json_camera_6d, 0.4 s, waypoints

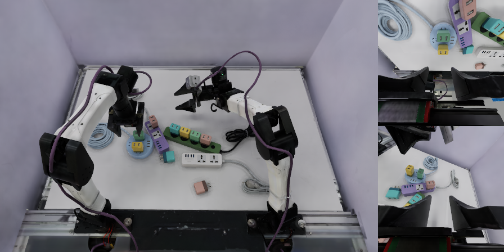R -45 -101 970, -99 13 10, -11 -97 23, 49. L -217 22 893, 0 45 89, 100 -1 1, 67. Camera 934, -1 -52 -85
{"right": {"position": [-0.045, -0.101, 0.970], "rotation": [-0.127, -0.213, -0.969, -0.106, -0.968, 0.227], "gripper": 0.049}, "left": {"position": [-0.217, 0.022, 0.893], "rotation": [-0.017, -0.890, 0.455, 1.000, -0.014, 0.009], "gripper": 0.067}}

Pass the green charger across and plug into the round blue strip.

{"right": {"position": [-0.046, -0.100, 0.970], "rotation": [-0.131, -0.210, -0.969, -0.103, -0.969, 0.224], "gripper": 0.049}, "left": {"position": [-0.217, 0.023, 0.894], "rotation": [-0.016, -0.886, 0.463, 1.000, -0.013, 0.010], "gripper": 0.068}}
